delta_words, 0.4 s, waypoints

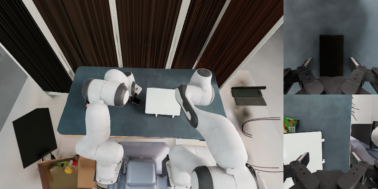R 311 899 472, -1 100 -2, -7 -2 -100, 85. L -44 1182 669, 15 98 -9, -51 0 -86, 74. Camera 1205, 1 85 52, 100 -2 0

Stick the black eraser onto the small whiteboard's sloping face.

L right 0 close 40
